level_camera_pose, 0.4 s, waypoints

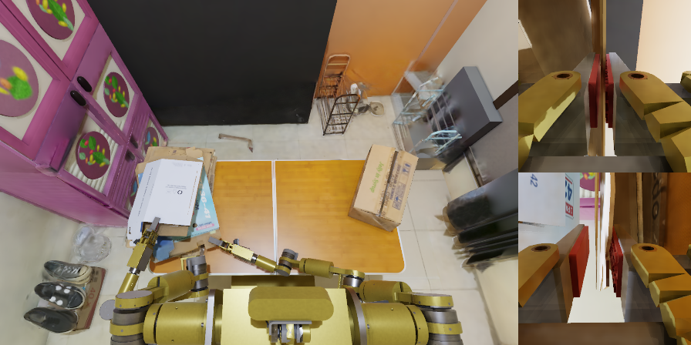R -236 1258 252, -92 0 38, 0 100 -1, 15. L -457 1126 310, 25 4 97, 4 -100 3, 4. Camera 1323, -2 90 43, 100 2 0
R441814313408500538500600499015 L386781327525504597504400503004

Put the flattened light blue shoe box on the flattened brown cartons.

R441814313407509536509600497031 L388784322524504597506400502000
